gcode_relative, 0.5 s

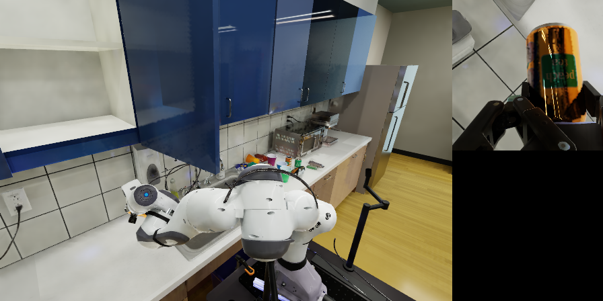R 556 384 305, 77 -11 -63, -44 63 -64, 58. Camera -299 621 907, 68 -62 -38, -67 -74 0

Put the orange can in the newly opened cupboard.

G91 G1 X0.9 Y1.2 Z41.7 A21.2 B-3.2 C-14.6 S18.5
